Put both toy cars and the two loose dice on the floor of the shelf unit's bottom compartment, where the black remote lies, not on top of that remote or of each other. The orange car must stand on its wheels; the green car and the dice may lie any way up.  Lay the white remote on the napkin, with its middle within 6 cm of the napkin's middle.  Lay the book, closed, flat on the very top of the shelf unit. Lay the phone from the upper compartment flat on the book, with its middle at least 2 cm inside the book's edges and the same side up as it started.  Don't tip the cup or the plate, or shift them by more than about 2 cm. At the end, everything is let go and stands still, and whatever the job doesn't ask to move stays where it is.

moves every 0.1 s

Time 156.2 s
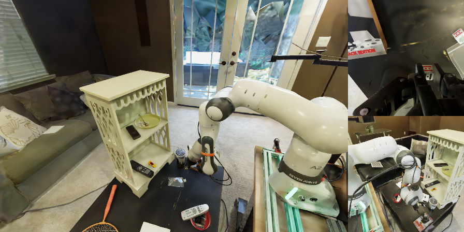C532 R513730428471594518445499416015e555574394

R473487491
R466482490502503501490
R464480492502504501490
R461478493501505501490
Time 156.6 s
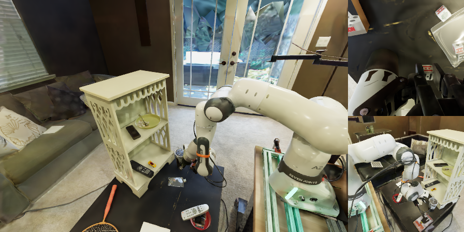C532 R504725425468592521444499417015e551571389

R469482494500505500490
R460477499501507500490
R450471503502508501490
R445473507502508501490
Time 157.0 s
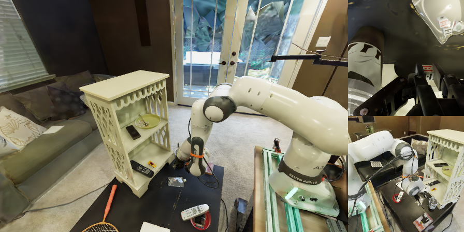C532 R492717424466591524441499419015e547567383

R445476509502507501490
R449482512501507501490
R466491511501506500490
R467498517501505499490
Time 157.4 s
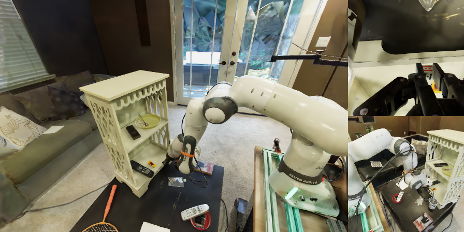C532 R476709426464589528437499422015e545564377

R465502521501504499490
R461504524501504499490
R458510528501503500490
R457515531
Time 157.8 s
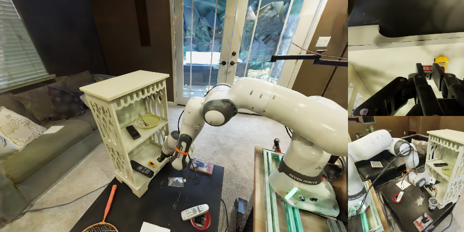C532 R467708432465589529436500423015e544567377

R460518530
R464522529
R469524525
R473525520
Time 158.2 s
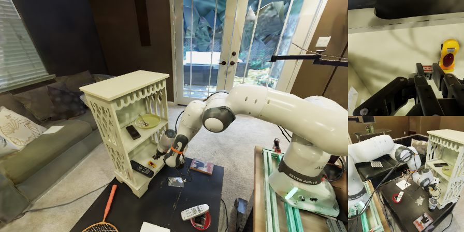C532 R459711439466589529435500424015e546576379

R476523516
R480519511
R483517508
R486516505
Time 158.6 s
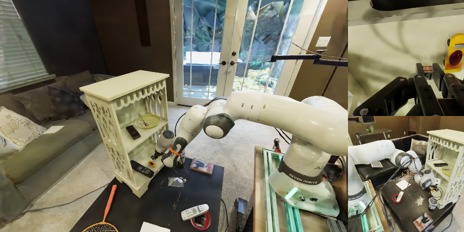C532 R456714442465589530435500424015e547584380

R488516504
R489516503
R490516503
R491516503
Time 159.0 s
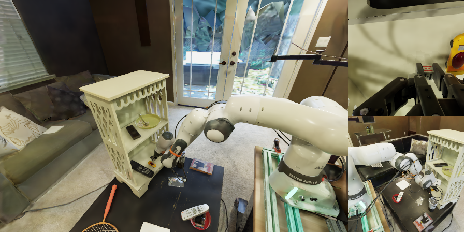C532 R454717443465589530435500424015e549589380

R492513502
R493511501500501499516
R494508500500501499516
R494506500500501499516
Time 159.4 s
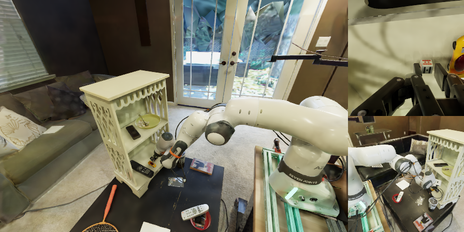C532 R453719444465589530435499424026e550593380

R495505500500501499508
R496505500
R496504500
R495501501
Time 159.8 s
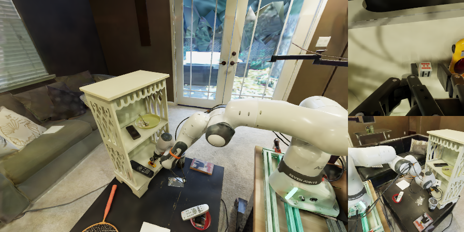C532 R453721443466590529434499425030e550594380

R496499502
R497498502
R499498501
hold
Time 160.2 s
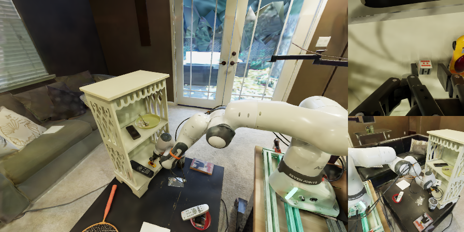C532 R452720444466589530434500425030e551596380

hold
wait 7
R506488495
R510476491
R519469483
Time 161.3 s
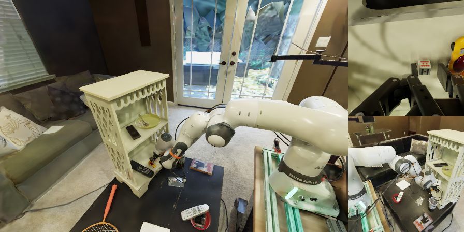C532 R453719443466589530434500425030e549592379

R528466475
R534469471
R540473466
R544476463499499498500
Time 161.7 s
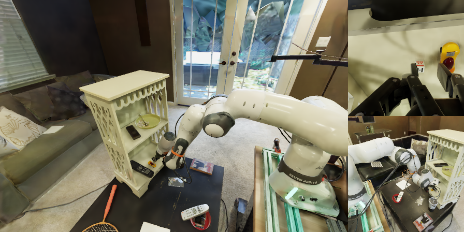C532 R459713437466589530434500425030e545578377

R546477462
R536480470
R536483470497497496500
R537486470496494493500
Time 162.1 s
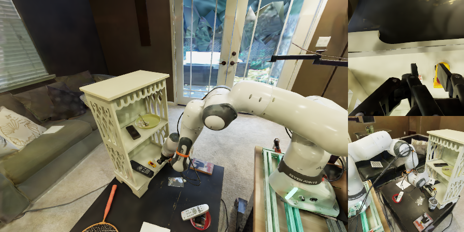C532 R470711429469591529435502424030e543568375

R536487469496493492500
R537493466494488489500
R537498464491485486500
R538504465489481486500
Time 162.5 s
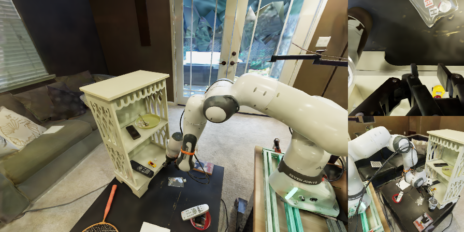C532 R480711423476594524440505420030e544561375

R539506469488478488500
R527502479490482493500
R528504482492482498500
R529505482493480502500
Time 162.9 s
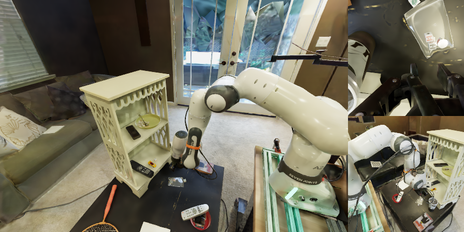C532 R493716416484598511456503410030e550558385

R524505482494482503500
R526506484495480507505
R525507487497479511505
R519506489499482511500
